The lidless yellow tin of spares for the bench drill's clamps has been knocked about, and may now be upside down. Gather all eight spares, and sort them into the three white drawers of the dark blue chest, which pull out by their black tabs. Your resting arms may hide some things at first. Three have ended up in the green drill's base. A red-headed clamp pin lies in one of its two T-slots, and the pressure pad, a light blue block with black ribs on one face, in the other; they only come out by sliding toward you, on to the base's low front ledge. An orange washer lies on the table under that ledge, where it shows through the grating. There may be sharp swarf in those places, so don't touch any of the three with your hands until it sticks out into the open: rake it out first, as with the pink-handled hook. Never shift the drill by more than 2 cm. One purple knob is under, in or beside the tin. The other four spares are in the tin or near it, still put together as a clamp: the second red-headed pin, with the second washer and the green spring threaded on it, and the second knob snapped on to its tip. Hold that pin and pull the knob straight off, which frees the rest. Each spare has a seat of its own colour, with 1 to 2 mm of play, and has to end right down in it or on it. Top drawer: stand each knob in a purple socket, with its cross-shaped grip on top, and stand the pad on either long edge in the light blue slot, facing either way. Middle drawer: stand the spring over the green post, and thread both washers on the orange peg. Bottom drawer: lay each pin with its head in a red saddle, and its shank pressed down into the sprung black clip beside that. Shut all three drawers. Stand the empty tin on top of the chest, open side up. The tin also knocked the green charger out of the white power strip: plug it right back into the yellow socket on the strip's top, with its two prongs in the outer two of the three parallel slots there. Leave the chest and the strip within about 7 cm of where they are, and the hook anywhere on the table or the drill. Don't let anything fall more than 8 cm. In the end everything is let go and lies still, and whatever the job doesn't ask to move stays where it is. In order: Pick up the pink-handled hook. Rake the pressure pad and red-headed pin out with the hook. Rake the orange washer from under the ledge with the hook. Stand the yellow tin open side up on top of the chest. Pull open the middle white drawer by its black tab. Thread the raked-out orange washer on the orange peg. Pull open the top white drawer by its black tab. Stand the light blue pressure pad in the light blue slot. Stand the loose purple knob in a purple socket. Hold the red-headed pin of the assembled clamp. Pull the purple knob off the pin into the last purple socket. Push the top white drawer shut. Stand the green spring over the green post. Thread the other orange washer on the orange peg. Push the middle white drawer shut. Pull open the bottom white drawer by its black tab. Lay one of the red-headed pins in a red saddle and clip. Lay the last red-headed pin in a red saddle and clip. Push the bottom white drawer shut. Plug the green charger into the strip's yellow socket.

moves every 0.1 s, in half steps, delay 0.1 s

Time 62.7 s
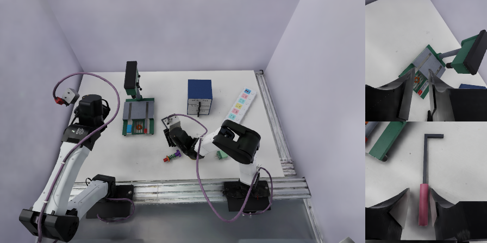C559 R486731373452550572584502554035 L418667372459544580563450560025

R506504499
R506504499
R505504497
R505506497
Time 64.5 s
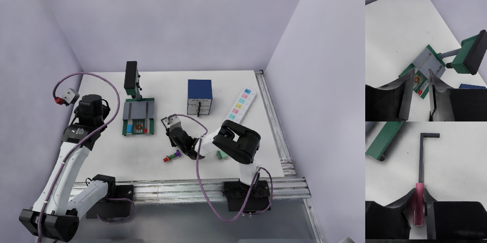C559 R487731373453550573585501553014 L418667372459544580563450560025

R511444482493504488490
R495414480493504492490
R461386467
R433370455501502506490
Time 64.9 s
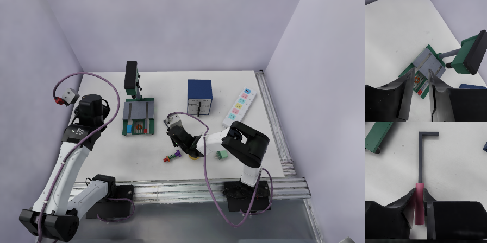C559 R489724370459557571585496553014 L418667372459544580563450560025

R422392448503502510490
R427422445502502508490
R435446450500504509490
R453462469501506506490
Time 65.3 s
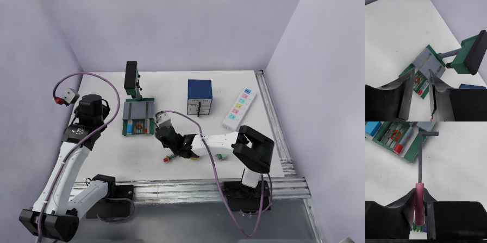C559 R477711361455555570583497555014 L418667372459544580563450560025

R444476470500506509490
R435492466500504509490
R420500453501502511490
R433494462501502511490
